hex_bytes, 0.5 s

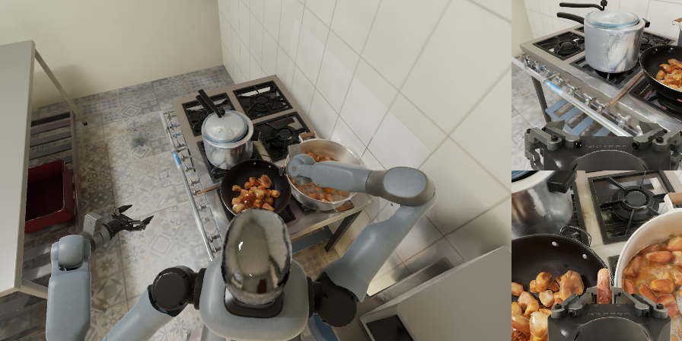R 148 1017 699, -11 85 52, 98 0 20, 20. L -427 971 473, 35 58 74, 90 1 -44, 103. Camera 1210, 2 82 57, 100 -2 0

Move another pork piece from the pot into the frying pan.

61964B96E7A97B4866E16800800800800800800000
